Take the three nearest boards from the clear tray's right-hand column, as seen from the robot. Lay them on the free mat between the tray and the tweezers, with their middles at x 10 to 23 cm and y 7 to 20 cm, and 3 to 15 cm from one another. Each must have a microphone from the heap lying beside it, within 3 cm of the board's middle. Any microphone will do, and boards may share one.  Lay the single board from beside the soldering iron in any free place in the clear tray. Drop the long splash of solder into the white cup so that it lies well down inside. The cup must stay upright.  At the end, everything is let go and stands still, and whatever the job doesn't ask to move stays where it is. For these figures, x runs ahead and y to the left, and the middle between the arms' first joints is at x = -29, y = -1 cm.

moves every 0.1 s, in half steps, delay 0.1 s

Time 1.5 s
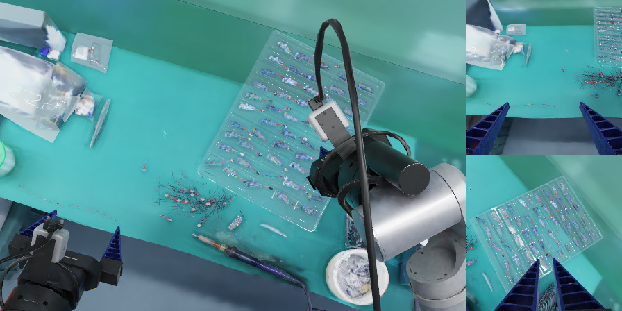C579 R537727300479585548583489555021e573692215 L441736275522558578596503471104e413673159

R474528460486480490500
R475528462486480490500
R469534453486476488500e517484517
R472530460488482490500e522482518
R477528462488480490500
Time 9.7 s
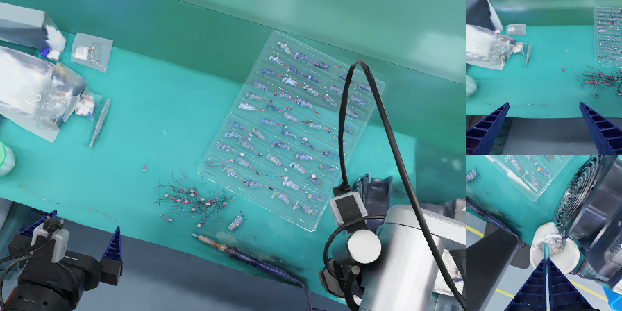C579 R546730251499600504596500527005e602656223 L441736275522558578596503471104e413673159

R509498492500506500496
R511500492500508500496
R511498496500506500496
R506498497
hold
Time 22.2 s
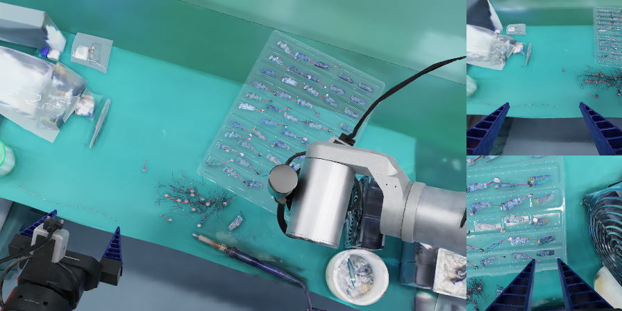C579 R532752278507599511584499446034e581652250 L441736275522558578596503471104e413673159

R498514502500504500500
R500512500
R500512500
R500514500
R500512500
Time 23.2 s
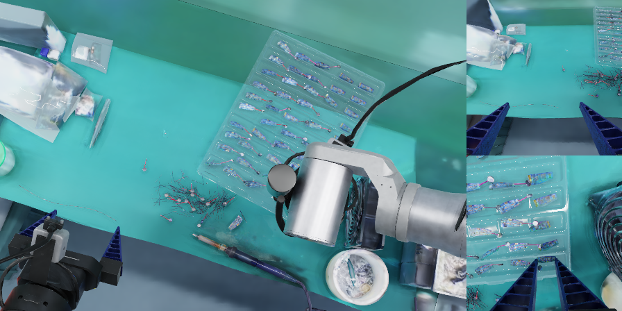C579 R531756278507599511583500445027e580654250 L441736275522558578596503471104e413673159

R500502498500500500474
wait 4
R500490500
R500480500
R486470511504488499490
R467466520506474499490
R452468525508466501490
R446470528508464501490
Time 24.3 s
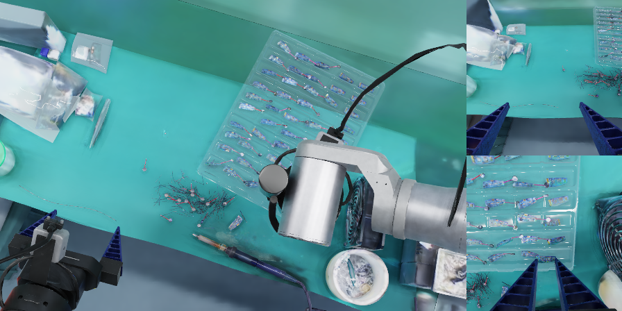C579 R528751280506599514590500455027e578652252 L441736275522558578596503471104e413673159

R443480531508464501490
R441488533510464500490
R443496533510464500490e464512513
R441498533508464501490e461514511
R441498533508466501490
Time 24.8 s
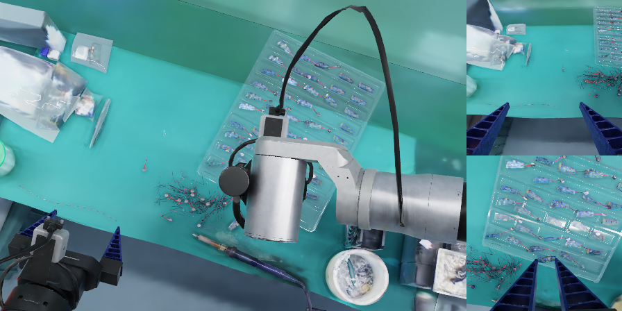C579 R513747288500597522599503489027e569652257 L441736275522558578596503471104e413673159

R439498535510466500490
R441498533508464501490
R441498533508464501490
R443498535510466500490
R441500533510466500490
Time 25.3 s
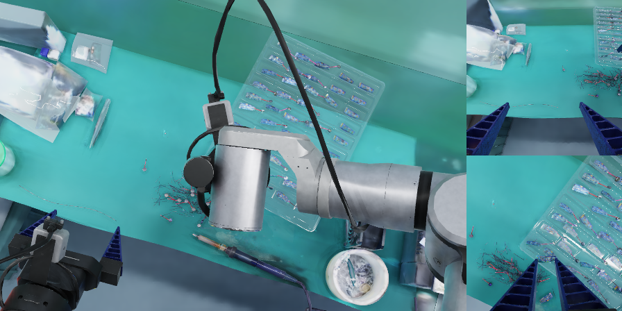C579 R497747296490595528597504522027e559653260 L441736275522558578596503471104e413673159

R445508532508464499490
R450512529508468499490e463520499
R471510519506482499490e479518496
R477514510502486502490
R478518512504484501490
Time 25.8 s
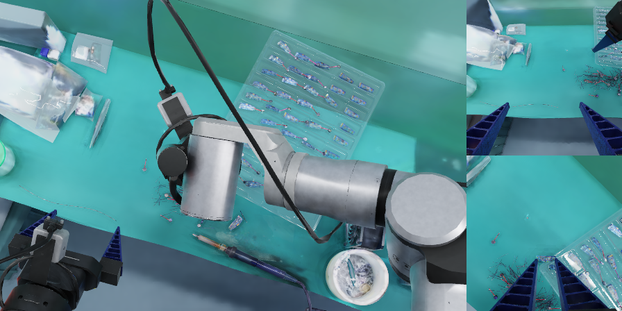C579 R485749303482593531588501548027e550656261 L441736275522558578596503471104e413673159

R481518509504486499490
R485514509502488500490
R487512508502490500490
R494508503
R496508501
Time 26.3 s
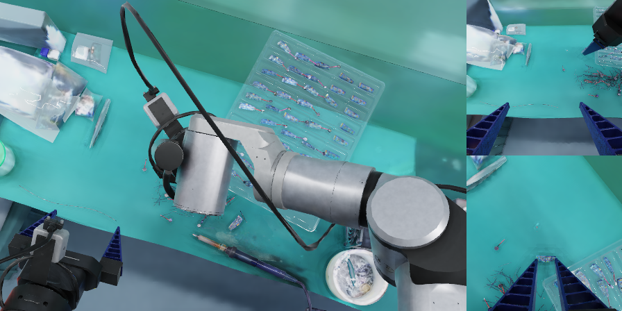C579 R480753305479593531582500557027e546658260 L441736275522558578596503471104e413673159

R494512503500496500490
R494514501
R496514501500496500490
R496510501
R498506500500500500514
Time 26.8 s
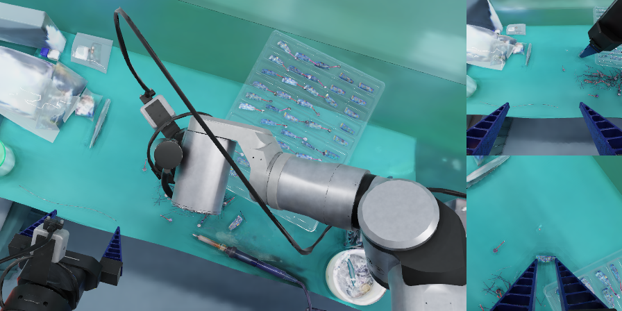C579 R479755306478593531580499560027e544659260 L441736275522558578596503471104e413673159

R500502500500500500509
R500500500500500500506
hold
hold
hold
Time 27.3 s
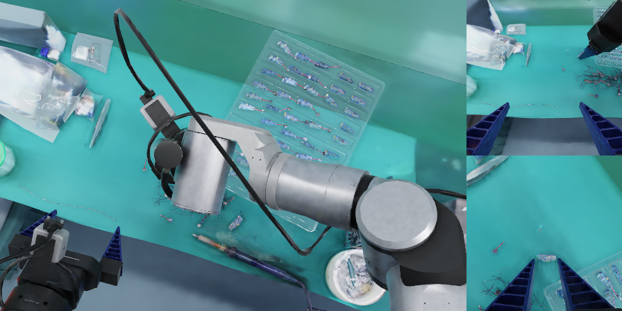C579 R479756306478593531580500560035e544659260 L441736275522558578596503471104e413673159

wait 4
R500490500
R500478500
R512468486498496498500
R521466470495492495500
R530472454492488491500
R533476445490488492500
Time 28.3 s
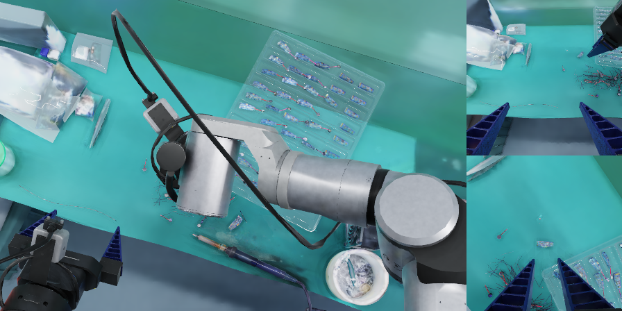C579 R482750301479594527578499563035e549655261 L441736275522558578596503471104e413673159

R539478444490488492500
R538488442492486491500
R540496440492486491500
R540500440490488492500e535502492
R524500465493494495500e523506494
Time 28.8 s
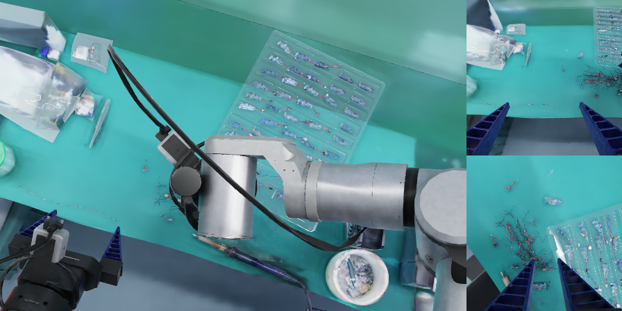C579 R493747287485597517570498571035e557651261 L441736275522558578596503471104e413673159

R517502469495494497500
R523502467495494497500
R524506465495494495500
R519506472495494497500
R514504477495494497500
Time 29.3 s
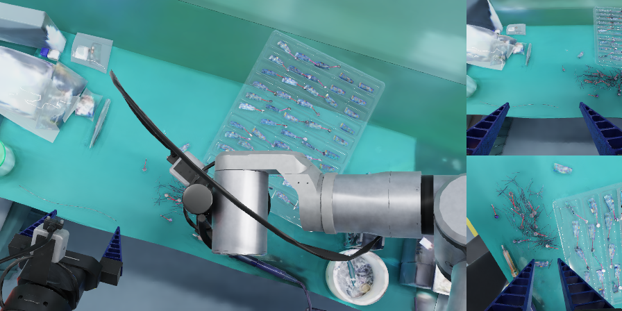C579 R498748278488599512566499575035e561652260 L441736275522558578596503471104e413673159

R513504483
R510504486
R512504488498498498500
R510504486
R510504488498498498500
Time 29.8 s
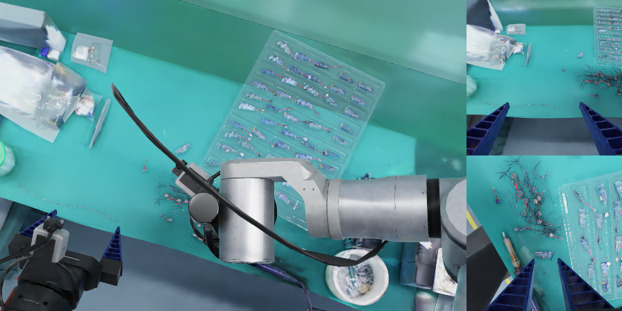C579 R501749275489599510564500577035e563652259 L441736275522558578596503471104e413673159

R510504488
R507502493
R501502496
hold
hold
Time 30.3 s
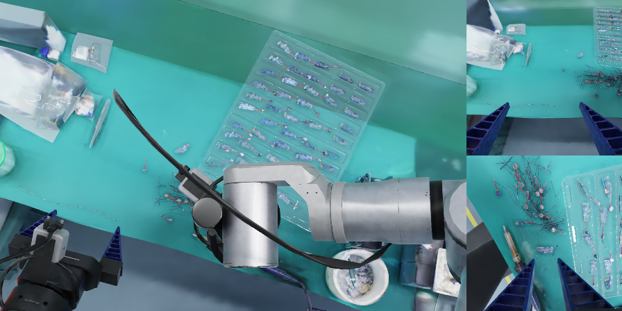C579 R502749273490599509563500578035e564652259 L441736275522558578596503471104e413673159

R500512498500506498500
R498520498500512498500
R495522497500512498500
R498514498500508500500
R498512498
R498512500500502500500
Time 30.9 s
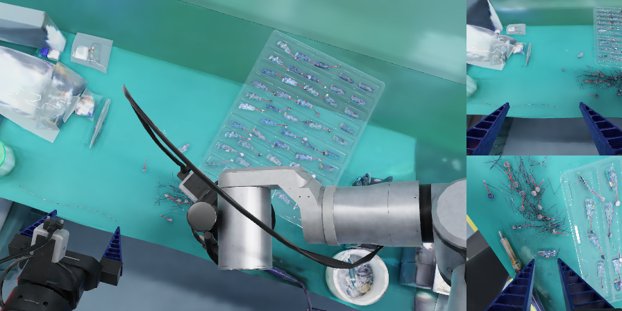C579 R501753272491599509569499573035e562655259 L441736275522558578596503471104e413673159

R498510500
R498510500
R498514502
R498512500
R498506500
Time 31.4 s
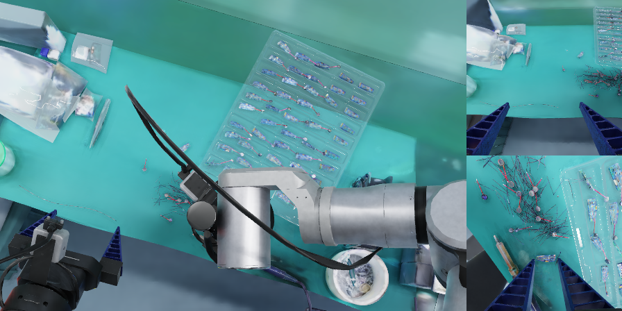C579 R501756273492599509570499572035e561656258 L441736275522558578596503471104e413673159

R498504500500500500465
R498504500500500500465
R495502495498500502474
R495502495498500502474
R493502495498500502474
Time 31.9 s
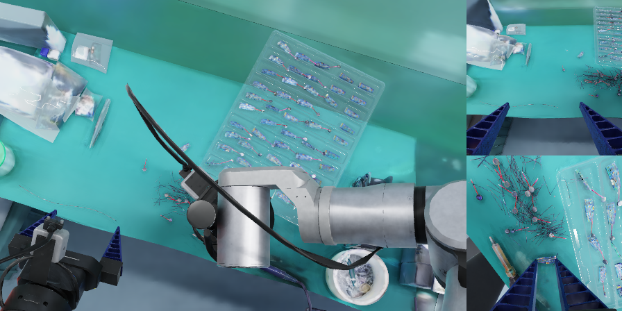C579 R502756273492599510570498572027e561656258 L441736275522558578596503471104e413673159

R493502495
R495502495
R495502495
R493504495
R495504495
R495502495
R493502495
R495504495
R495492495
R493480495
R506476499498514500490
R519476507500530500490
R526478508502536500490
R525478506502536500490
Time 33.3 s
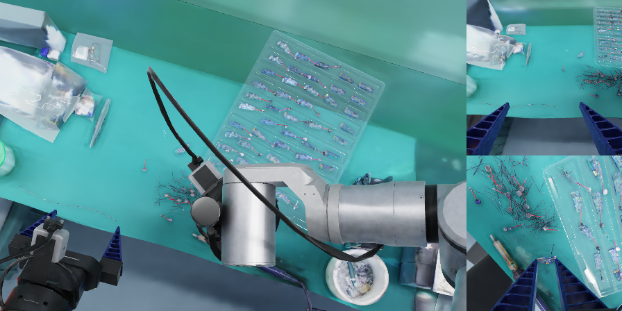C579 R504752273493599510579499561027e564654258 L441736275522558578596503471104e413673159

R525480506500534500490
R525484506500534502490
R527488505500536502490e530508484
R529490505500536500490e528510485
R529492505500536500490
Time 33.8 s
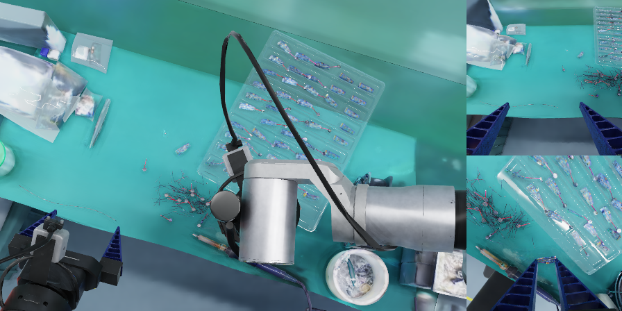C579 R511748274497599512594499535027e570654256 L441736275522558578596503471104e413673159

R530494507500534500490
R532498506500534500490
R534500506500536500490
R533502504500536500490
R532504506502536502490
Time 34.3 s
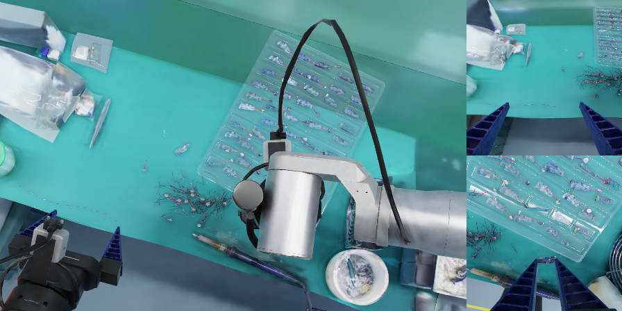C579 R520747275502599512600499499027e576655252 L441736275522558578596503471104e413673159

R530508507502536502490
R529510505500536500490
R530512507500536500490e515520481
R530514507500534500490e515522479
R519510503500522500490
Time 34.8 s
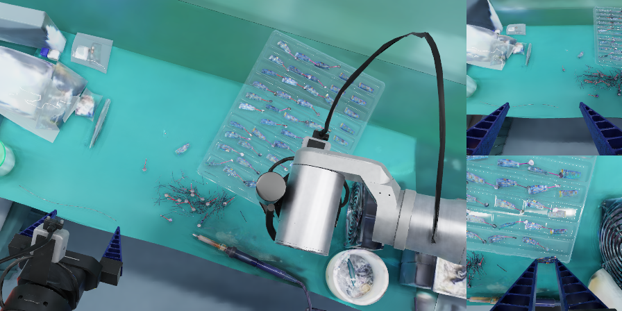C579 R528750276505599512594499466027e581657249 L441736275522558578596503471104e413673159

R513510504500514500490
R513512504500516500490
R515512503500516500490
R509506504500510500490
R505508503
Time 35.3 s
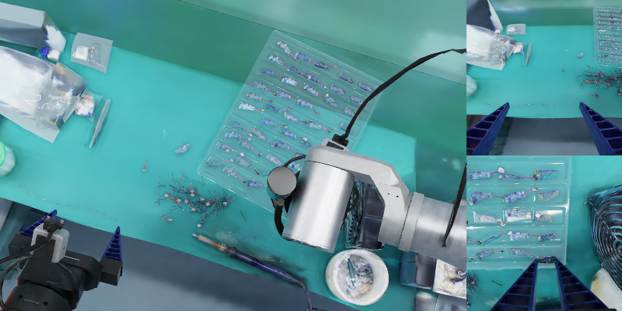C579 R532753277507599511588499453027e582659246 L441736275522558578596503471104e413673159

R500512502
R498516500
R500514500
R500508500500500500514
R498502500500500500509
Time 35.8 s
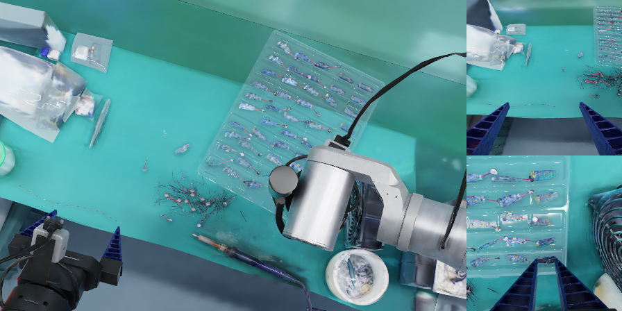C579 R532755277507599511588499452027e582661246 L441736275522558578596503471104e413673159

R498500500500500500507
hold
hold
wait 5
R500490500
R500478500
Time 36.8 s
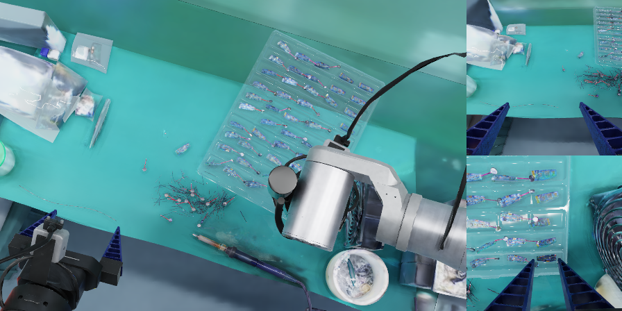C579 R532755277508599511588498452036e582661246 L441736275522558578596503471104e413673159

R501464508
R507458515
R509474519
R507492517
R509500515
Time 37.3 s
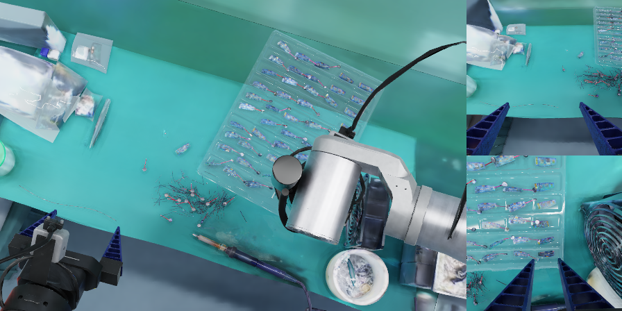C579 R533749279508599510588498452036e583657247 L441736275522558578596503471104e413673159

R509500515
R507502515
R506502513
R504500509
R499498504
